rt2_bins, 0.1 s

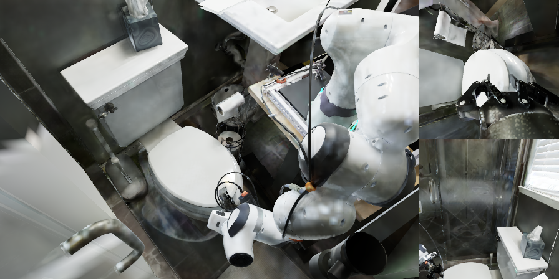R 348 -32 113, -34 -72 -60, -18 68 -71, 59. Camera 601 274 1161, -26 -46 -85, -87 48 0

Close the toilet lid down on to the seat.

0 127 130 120 128 126 129 92
